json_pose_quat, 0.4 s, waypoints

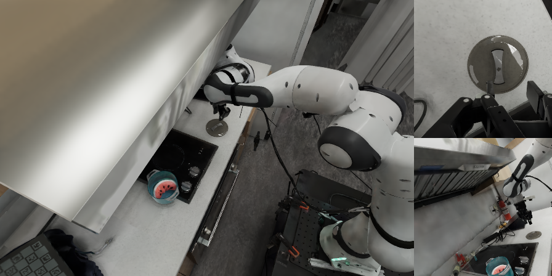R 643 -257 297, -1 1 -100, -84 55 1, 44. Camera 410 357 1065, 24 -51 -83, -90 -43 0
{"arm": {"position": [0.643, -0.257, 0.297], "rotation": [0.003, 0.476, -0.879, -0.006], "gripper": 0.044}}

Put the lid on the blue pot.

{"arm": {"position": [0.647, -0.259, 0.217], "rotation": [0.001, 0.502, -0.865, 0.000]}}
